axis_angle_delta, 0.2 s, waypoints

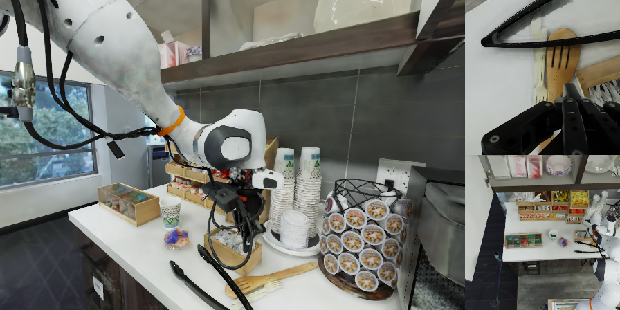R 606 -182 119, 0 -4 -100, 44 90 -4, 0. Camera 222 -412 435, 79 59 -16, 60 -80 2

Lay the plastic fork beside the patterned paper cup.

position: 2.8 -3.8 -3.3; rotation: 0.94 -0.12 0.33 2.6; gripper: 0.0
